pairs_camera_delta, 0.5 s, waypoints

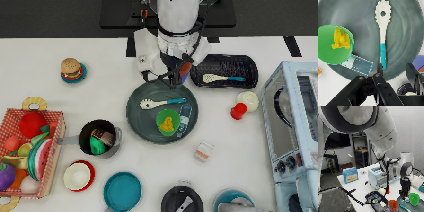R 41 -79 735, 0 47 89, -12 -88 46, 41. Camera 756, -1 -45 -89

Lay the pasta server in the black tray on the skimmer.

position x=+6 y=+15 z=+7 rotation rx=+0.6 ry=+0.0 rz=-1.4 grip=-1
